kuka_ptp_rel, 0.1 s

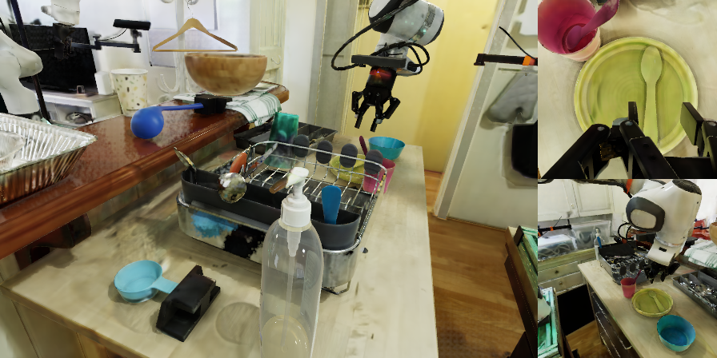R joints -18 20 -22 -108 31 114 51, 506 -298 136, 11 37 -92, 95 -30 -1, 41. Camera 399 615 390, 36 -82 -44, -91 -42 3

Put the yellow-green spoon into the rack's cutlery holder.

PTP_REL {A1 0.11, A2 0.48, A3 0.01, A4 -0.20, A5 -0.09, A6 1.00, A7 0.08}
GRIP(41.1)
